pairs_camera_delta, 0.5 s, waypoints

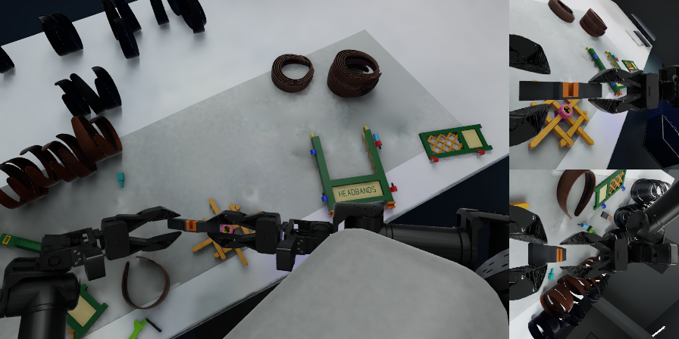R -102 139 729, -97 -3 25, -1 -98 -18, 26. L -190 134 745, 85 -11 51, 1 98 19, 40. Camera 872, 0 -38 -93

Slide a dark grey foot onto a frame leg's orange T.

R: position x=+0 y=+1 z=+0 rotation rx=-0.1 ry=-0.1 rz=+0.0 grip=-26 | L: position x=+7 y=+1 z=+3 rotation rx=-0.3 ry=+0.3 rz=+0.1 grip=-40
